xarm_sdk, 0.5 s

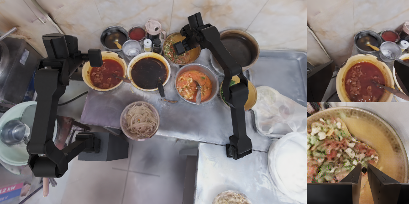R 542 -116 92, 45 15 -88, 46 -88 8, 7. L 353 342 288, 79 -1 -62, 0 -100 2, 86. Camera -31 53 883, 29 0 -96, 3 -100 1
right.set_servo_cartesian([541.6, -116.5, 92.2, 174.5, -27.6, 30.3])
right.set_gripper_position(66)
left.set_servo_cartesian([352.8, 341.8, 287.9, 178.5, -51.8, 1.3])
left.set_gripper_position(850)

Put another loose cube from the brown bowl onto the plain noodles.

right.set_servo_cartesian([538.9, -116.3, 100.4, 174.9, -27.4, 30.4])
right.set_gripper_position(47)
left.set_servo_cartesian([352.8, 341.8, 287.9, 178.6, -51.8, 1.2])
